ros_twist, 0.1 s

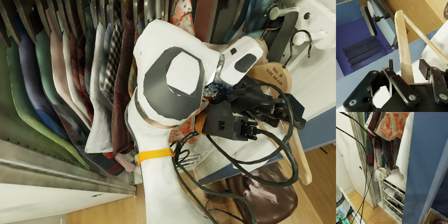R 388 -272 726, -46 -80 -38, 48 14 -87, 53. Camera 298 13 1036, 47 -10 -88, -20 -98 1

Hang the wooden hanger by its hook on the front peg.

twist: {linear: {x: 0.000, y: 0.000, z: 0.000}, angular: {x: 0.00, y: 0.00, z: 0.00}}
gripper: {position: 0.054}
